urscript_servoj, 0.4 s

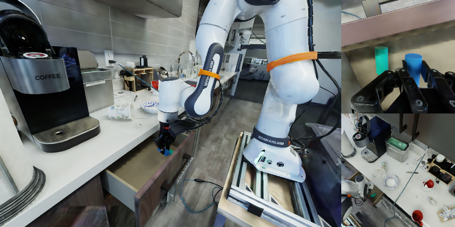R joints 4 21 17 -147 -27 167 58, 384 196 -101, -1 1 -100, 22 98 1, 28. Camera 103 649 334, 46 -79 -41, -84 -53 7
servoj([0.0650, 0.3616, 0.2958, -2.5740, -0.4695, 2.9125, 1.0091])
rq_move(173)

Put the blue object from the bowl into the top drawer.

servoj([0.1949, 0.4945, 0.1441, -2.5090, -0.5754, 2.9911, 1.1095])
rq_move(255)
